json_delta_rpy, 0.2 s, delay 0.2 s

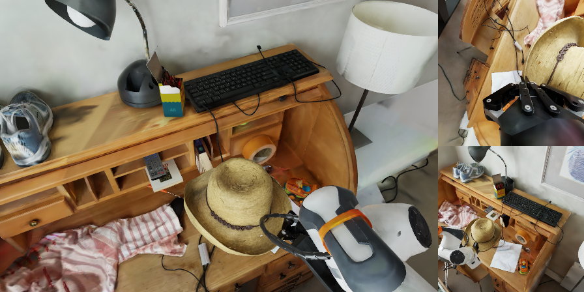R 391 -175 269, 48 34 -81, 68 44 59, 5. Camera 117 89 993, 64 -21 -74, -32 -95 -1

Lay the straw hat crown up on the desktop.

{"arm": {"position": {"x": 1.1, "y": 12.0, "z": -45.0}, "rotation": {"roll": 0.1, "pitch": 0.2, "yaw": 0.0}, "grip": 0.00}}
